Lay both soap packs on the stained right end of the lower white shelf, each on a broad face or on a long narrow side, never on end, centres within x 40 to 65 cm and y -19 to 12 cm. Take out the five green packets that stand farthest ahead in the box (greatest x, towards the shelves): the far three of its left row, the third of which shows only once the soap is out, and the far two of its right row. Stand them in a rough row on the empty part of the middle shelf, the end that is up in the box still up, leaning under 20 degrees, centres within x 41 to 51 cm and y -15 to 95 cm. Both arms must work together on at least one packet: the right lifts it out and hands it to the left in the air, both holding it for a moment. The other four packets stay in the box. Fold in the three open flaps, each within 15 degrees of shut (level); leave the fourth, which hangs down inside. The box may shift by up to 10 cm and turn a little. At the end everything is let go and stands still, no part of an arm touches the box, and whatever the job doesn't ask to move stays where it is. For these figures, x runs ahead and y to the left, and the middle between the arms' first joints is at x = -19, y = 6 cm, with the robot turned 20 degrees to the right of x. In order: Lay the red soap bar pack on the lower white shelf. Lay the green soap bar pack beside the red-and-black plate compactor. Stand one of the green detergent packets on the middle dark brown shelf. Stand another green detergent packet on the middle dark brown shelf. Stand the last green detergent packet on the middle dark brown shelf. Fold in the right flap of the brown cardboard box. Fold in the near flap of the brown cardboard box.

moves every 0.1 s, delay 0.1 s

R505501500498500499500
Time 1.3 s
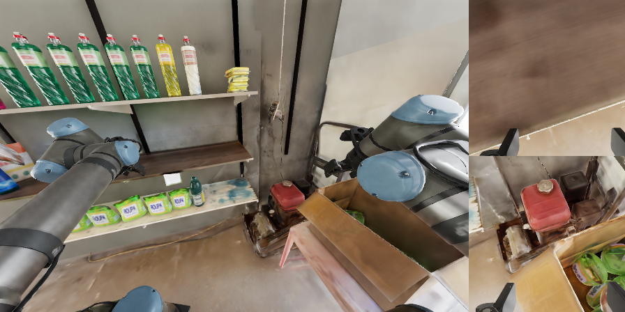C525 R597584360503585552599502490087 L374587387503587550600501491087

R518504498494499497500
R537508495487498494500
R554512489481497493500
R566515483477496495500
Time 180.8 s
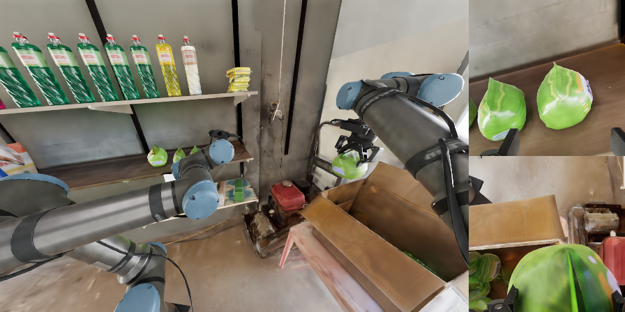C525 R611576371477597499471495596075 L471573411478539590597522514087

R497498500
hold
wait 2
L505501500499502499500
L520506499496505498500
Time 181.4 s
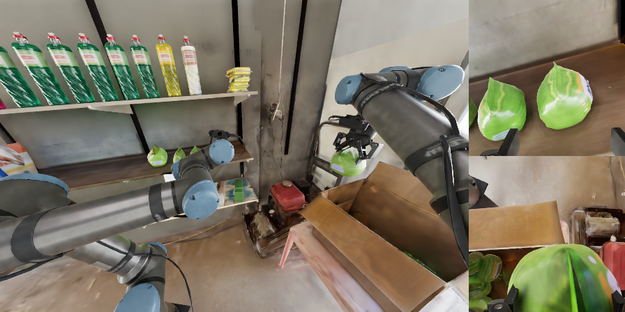C525 R610575371477597498470495595075 L472573411479539590597522514087

L543512498492510497500
L568518495488515496500
L589519490486522495500
L608518483485528494500
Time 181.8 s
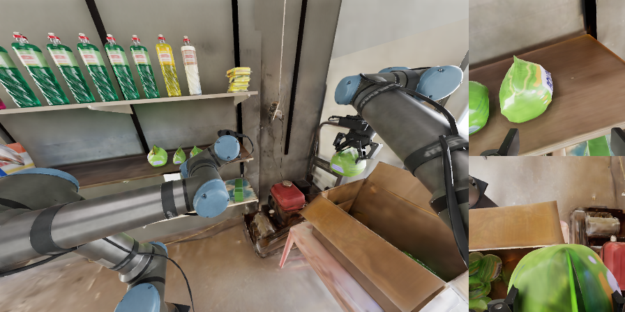C525 R610575371477597498470495595075 L492578409496551586598518494087

L623515475487534493500
L634509466489538491500
L637502456493541491500
L634494448496543490500
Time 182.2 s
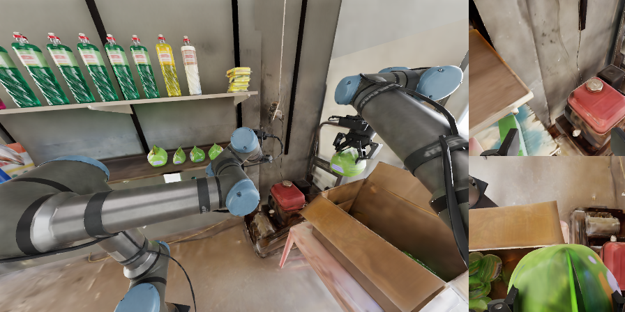C525 R610575371477597498470495595075 L539582398538561570586504449087

L624488442501543490500
L610484439504541489500
L593482440507536489500
L573482447507530490500
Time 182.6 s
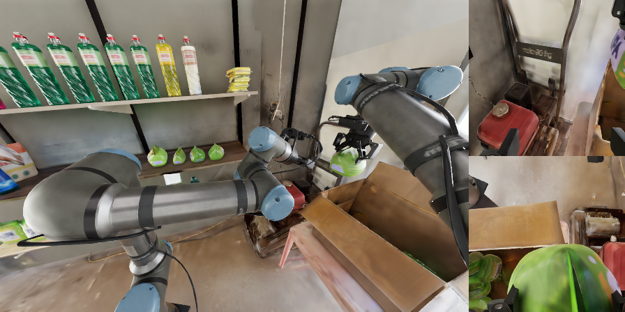C525 R610575371477597498470495595075 L580577376575551542550498413087

L553486458506523492500
L531491474504514495500
L514496488502506497500
L503499497
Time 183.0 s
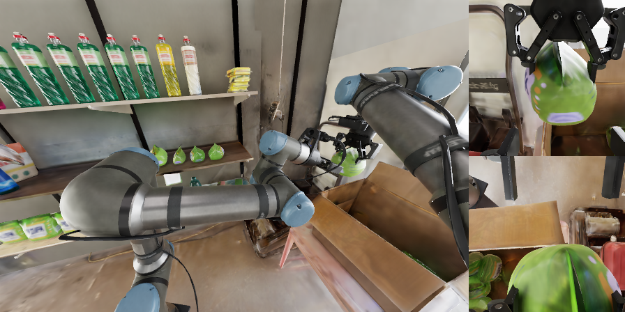C525 R610575371477597498470495595075 L594573365586543527530500405087

hold
hold
hold
hold
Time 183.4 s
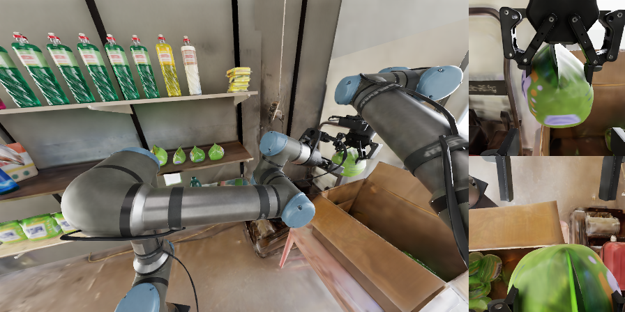C525 R610575371477597498470495595075 L594573365586543527530500405087

L513504504
L540515512
L564527520
L560529520
L532518512
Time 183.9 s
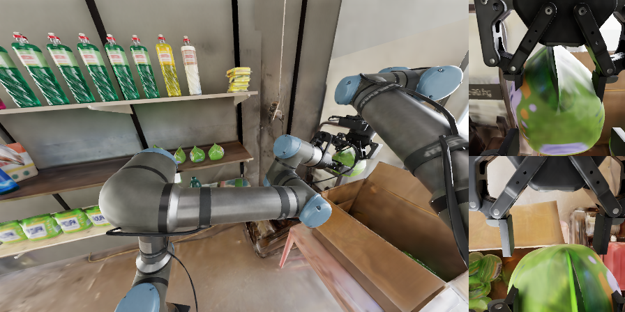C525 R610575371477597498470495595075 L612581370586543527530500405087

L508505504
hold
hold
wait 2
L500499501500500500460
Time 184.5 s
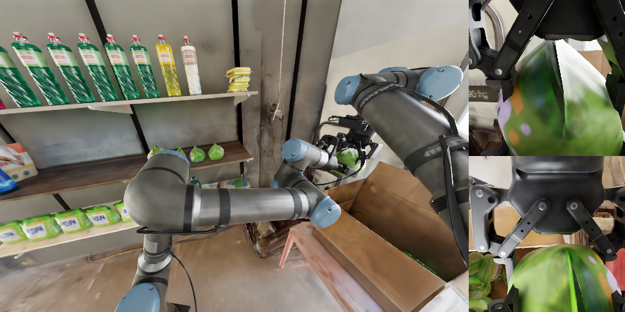C525 R610575371477597498470495595075 L614582371586543527530500405087

L501499501500500500460
L501500501500500500460
L501500499500501500460
L501500499500501500460
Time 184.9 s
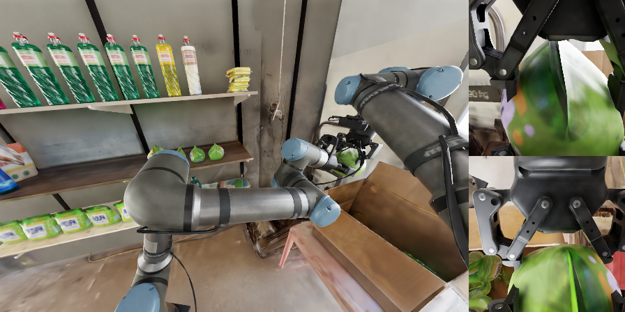C525 R610576371478597498470495595074 L613582371586543527530500405075

L501500499500500500460
hold
hold
hold
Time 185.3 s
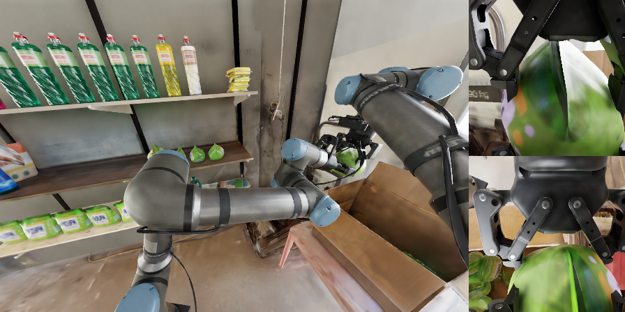C525 R610576371478597498470495595074 L613582371586543527530500405074

hold
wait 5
R500499500500500500514 L501500499
R500499500500500500513 L500500500
R500499500500500500513
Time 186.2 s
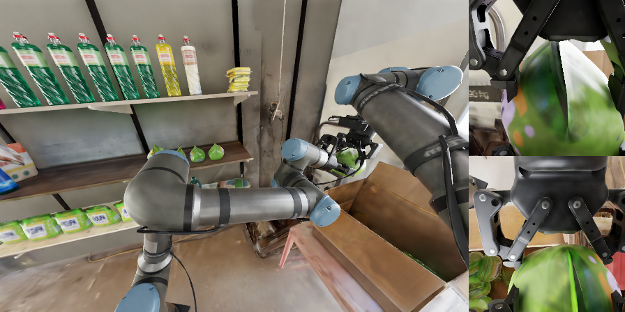C525 R610575371477597498470495595077 L613582371586543527530500405074

R500500500500500500510
hold
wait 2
R502494500
R505480501
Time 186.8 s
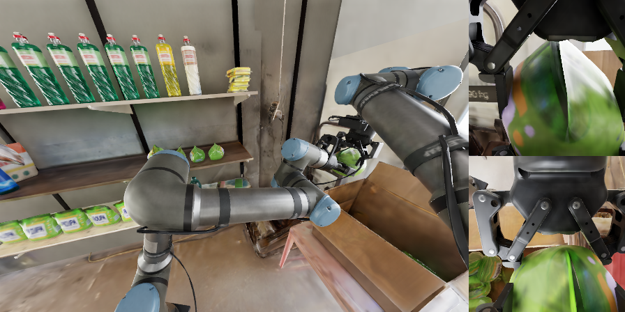C525 R610575371477597498470495595087 L613582371586543527530500405074

R509465501
R511456499
R510459497
R507471497
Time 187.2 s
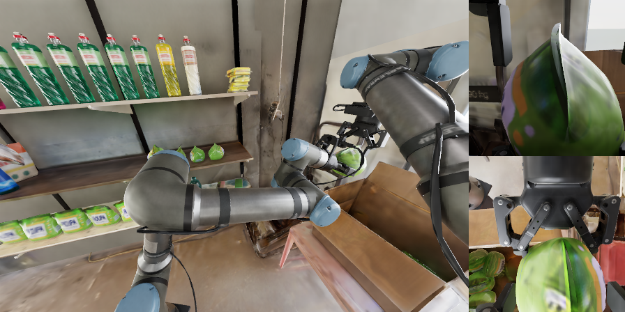C525 R613561371477597498470495595087 L613582371586543527530500405074

R504487499
R502498499
R501501500
hold
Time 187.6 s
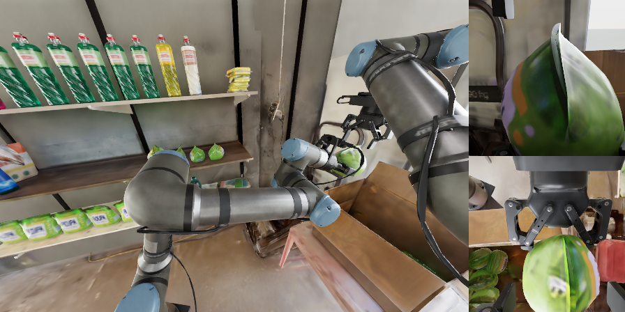C525 R614558371477597497470496595087 L613582371586543527530500405074

hold
hold
L495501508499498501490
L479503529497490502490
L455506559495478504490
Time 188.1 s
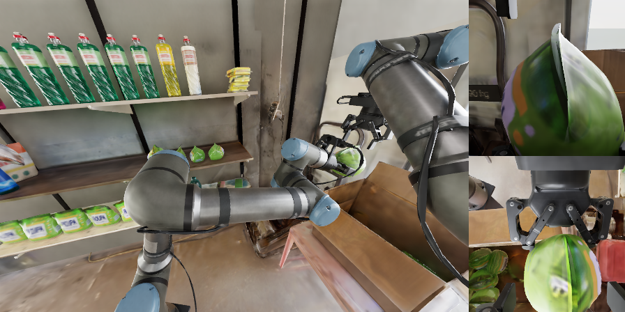C525 R614558371477597498470495595087 L612583374585545529533499406074

L426505585494466504490
L400505601494457505490
L376503606495451504490
L414499568498467502490
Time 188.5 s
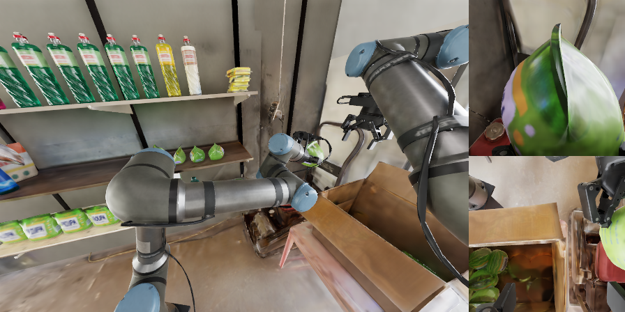C525 R614558371477597498470495595087 L579586408559553562574496433074

L404496561500466501490
L387492559502463501490
L398492552502467501490
L401487541504470500490
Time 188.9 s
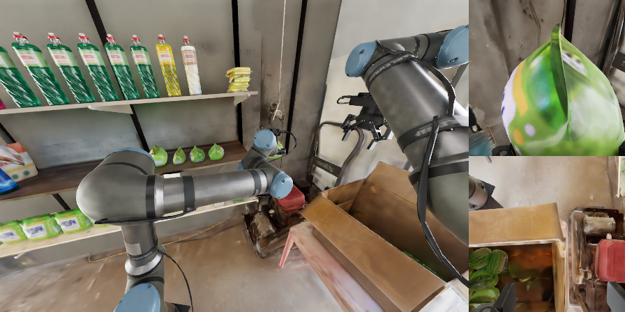C525 R614558371477597498470495595087 L541584431525552582596498472074

L399485533506470501490
L372479537509463501490
L402479522509472501490
L439486511506483500490
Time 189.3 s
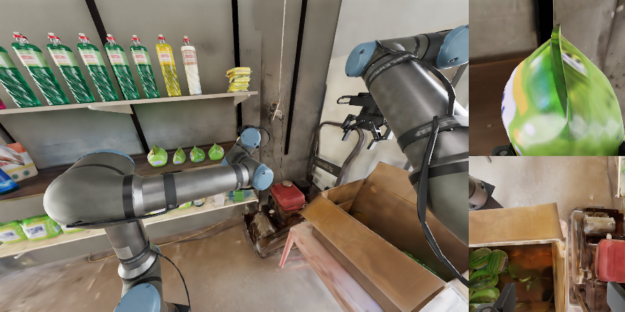C525 R614558371477597498470495595087 L505579441492545589600500508074

L472493504503492500490
L492497500
L499498499
L499498499
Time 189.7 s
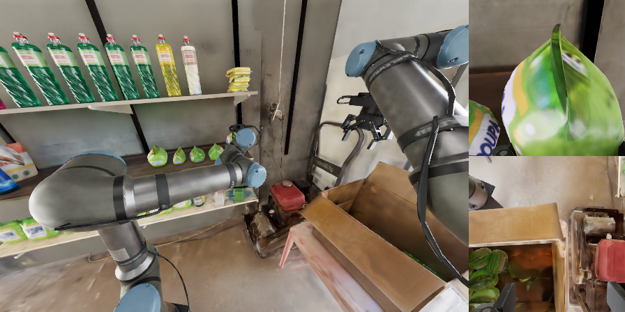C525 R614558371477597498470495595087 L498577442486543589599500515074

L500498499
L500498499
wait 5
L500508500
L500524501
L500531500
L500522501
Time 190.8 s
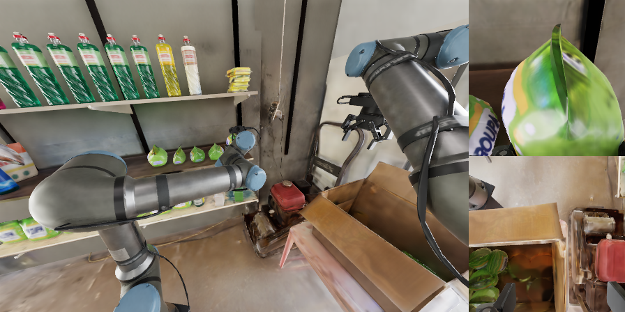C525 R614558371477597498470495595087 L498583442486542590599500515074

L500507500
hold
hold
hold
L500501501500500500514
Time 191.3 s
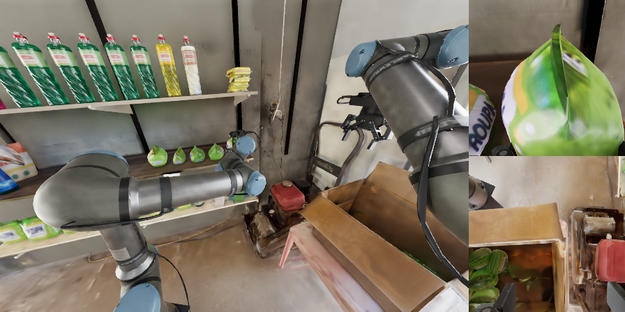C525 R614558371477597498470495595087 L498584442486542590599500515074

L500500501500500500514
L500500501500500500514
L500500500500500500509
hold
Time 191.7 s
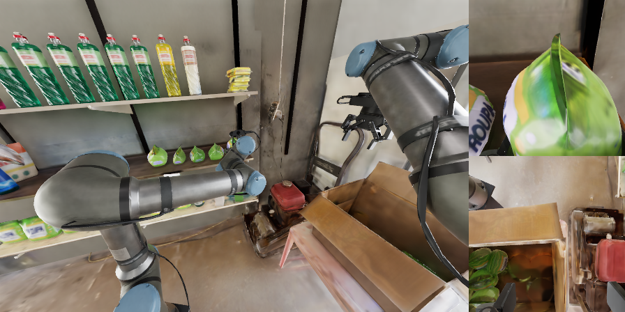C525 R614558371477597498470495595087 L498584442486542590599500515087

hold
L501498494
L503491480
L505481461
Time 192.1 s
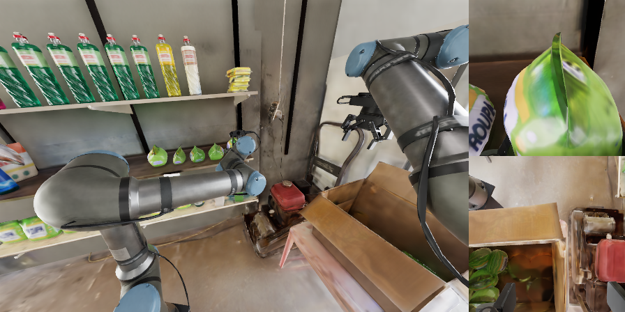C525 R614558371477597498470495595087 L498584440486542589599500515087

L505474447
L502472444501501500500
L499476451502501500500
L498483467
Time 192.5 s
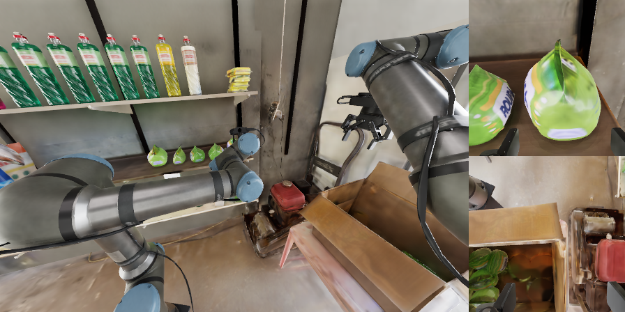C525 R614558371477597498470495595087 L499575422487542590599500515087

L499492484
L500498496
hold
hold
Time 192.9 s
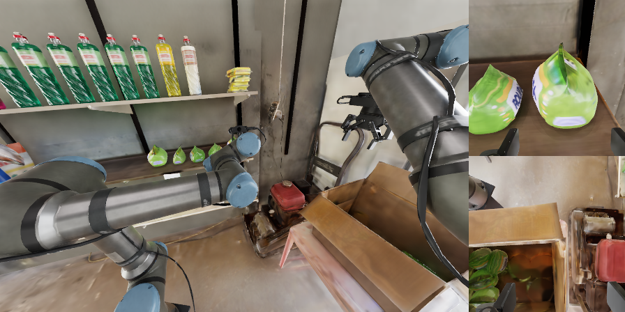C525 R614558371477597498471495595087 L499573418487541590599500515087

hold
R503500498500502500500
R512503495500506501500
R525507488500511502500
R539511481500517503500
R550514472500522504500
R559517464500527505500
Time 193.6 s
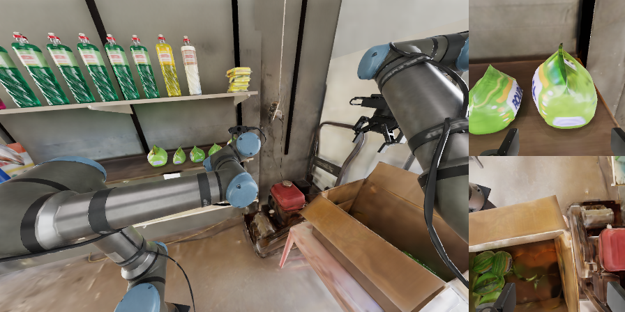C525 R626561365475597503489495599087 L499573418487541590599500515087

R565520454501531506500
R568522444501535506500
R568523434502537507500
R564524426502538507500
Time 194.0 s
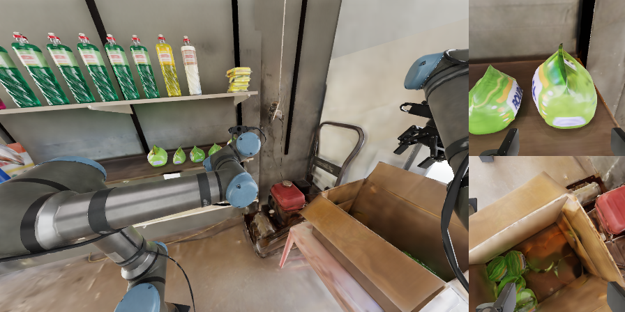C525 R650569346471594515531494595087 L499573418487541590599500515087

R558526419503539507500
R551527413503540507500
R542527410504539507500
R533525410504538506500
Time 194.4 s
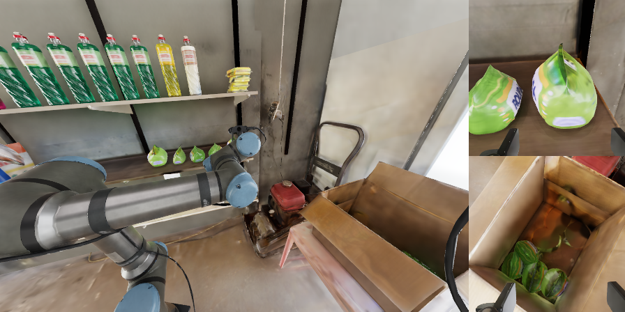C525 R670578315475591533573495568087 L499573418487541590599500515087

R524524413504536506500
R516523418504533505500
R509521426505530505500
R503518436504526503500
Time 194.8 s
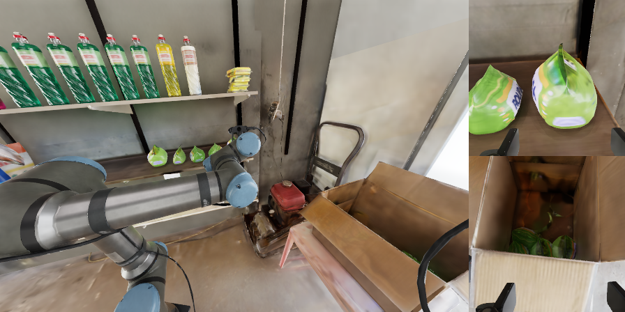C525 R677586285486588546595498532087 L499573418487541590599500515087

R500515448504521503500
R498512461503515502500
R498508477502509502500
R499503490501505501500
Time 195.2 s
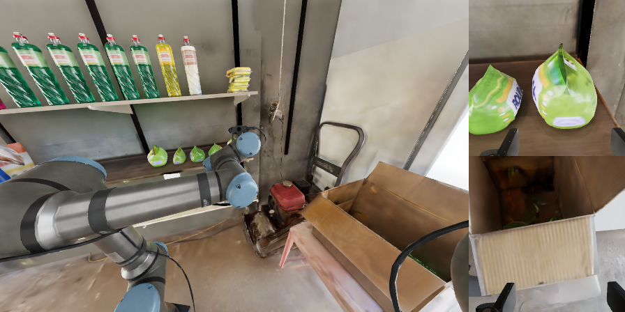C525 R676590269494585552599500511087 L499573418487541590599500515087

R499501498
hold
hold
hold
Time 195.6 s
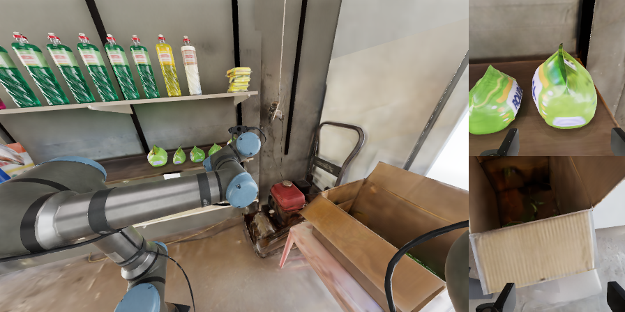C525 R676591268495585552600500509087 L499573418487541590599500515087

hold
R504512500501499500500
R510540500506499501500
R514577499511499502500
R510603498516500503500
R500609498517500502500
